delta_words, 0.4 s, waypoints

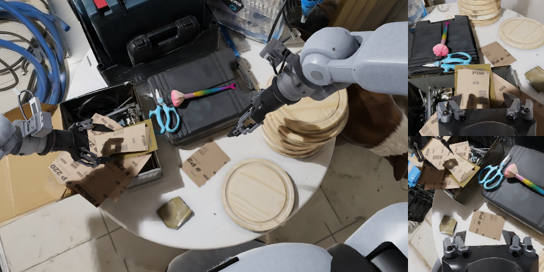R 75 799 304, -49 87 -10, 45 35 82, 68. L -234 886 283, 66 73 16, 23 0 -97, 77. Camera 1021, 0 94 33, 100 0 0

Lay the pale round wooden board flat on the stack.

R right 40 down 9 near 34 tipaway 0 close 1 L right 43 up 10 near 23 cw 1 tipright 2 close 17
